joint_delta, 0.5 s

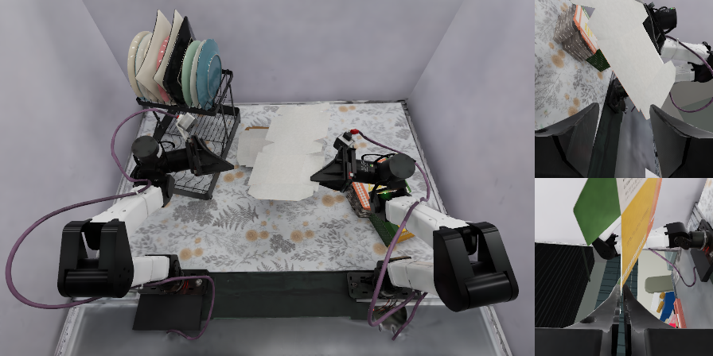R joints 11 73 27 66 -72 110, 202 -88 289, 10 99 9, -1 9 -100, 2. L joints -1 74 33 48 78 -65, 252 131 264, 22 -97 3, -54 -10 84, 52. Camera -140 6 849, 52 3 -86, 2 -100 -2

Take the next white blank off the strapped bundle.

R500499500502504500498 L485505494474499430499
